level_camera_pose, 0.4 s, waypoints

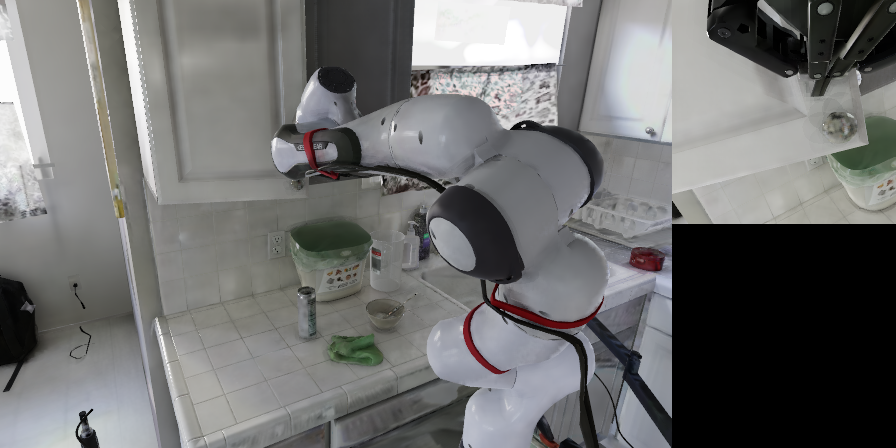R -104 230 1071, -31 61 73, 95 27 18, 0. Camera 995, 0 34 94, 100 0 0
R474558518469561573595527518000

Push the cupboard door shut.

R473553535466562571594525523000
